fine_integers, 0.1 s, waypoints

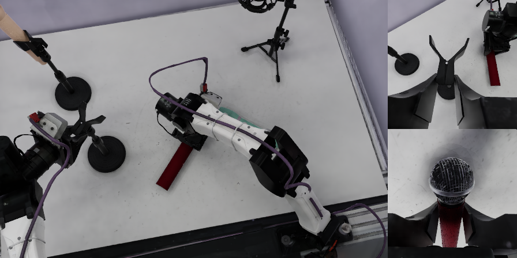R 328 -24 29, 14 -14 -98, -66 -75 1, 39. L 338 239 261, 67 -66 -33, -70 -72 2, 26. Camera 13 27 1137, 30 -6 -95, -20 -98 0
32846,-2378,2859,28512,-10827,2818,3923,33793,23859,26076,20911,-8361,14674,2599

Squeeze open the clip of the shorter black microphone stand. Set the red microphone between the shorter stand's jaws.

33895,-918,7867,29573,-10288,3400,0,33653,24656,31486,20186,-9131,15348,0
